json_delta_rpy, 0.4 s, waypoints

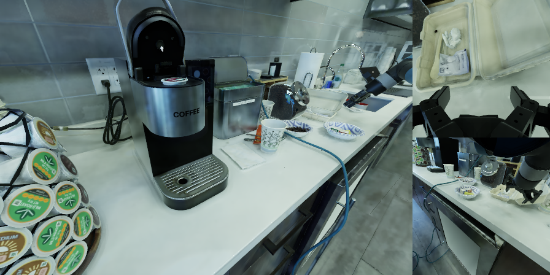R 653 -532 74, 55 25 -80, 4 -96 -27, 85. Camera 364 613 353, 72 -50 -48, -57 -82 0

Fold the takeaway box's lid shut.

{"arm": {"position": {"x": 25.0, "y": -73.0, "z": -7.7}, "rotation": {"roll": 23.0, "pitch": -23.1, "yaw": -14.1}, "grip": 0.99}}
